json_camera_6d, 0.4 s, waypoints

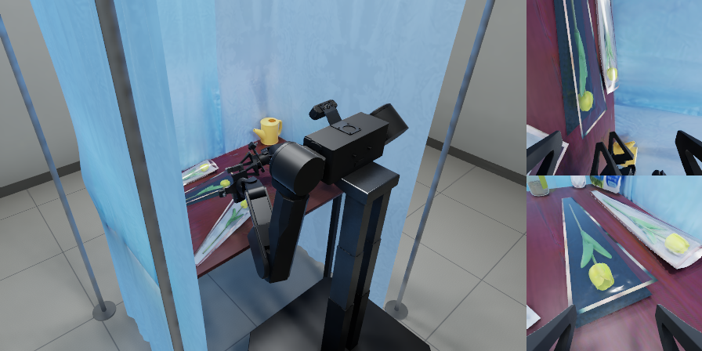R -94 -30 1766, -91 42 9, -20 -59 78, 69. L -133 21 1585, -57 -17 80, -18 -93 -33, 99. Camera 1045, 0 -83 -56
{"right": {"position": [-0.094, -0.030, 1.766], "rotation": [-0.377, -0.693, -0.615, -0.197, -0.589, 0.784], "gripper": 0.069}, "left": {"position": [-0.133, 0.021, 1.585], "rotation": [-0.801, 0.332, -0.499, -0.179, -0.927, -0.329], "gripper": 0.099}}

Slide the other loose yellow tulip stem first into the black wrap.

{"right": {"position": [-0.094, -0.031, 1.766], "rotation": [-0.373, -0.699, -0.610, -0.197, -0.583, 0.788], "gripper": 0.070}, "left": {"position": [-0.117, 0.023, 1.560], "rotation": [-0.804, 0.336, -0.490, -0.138, -0.907, -0.397], "gripper": 0.099}}
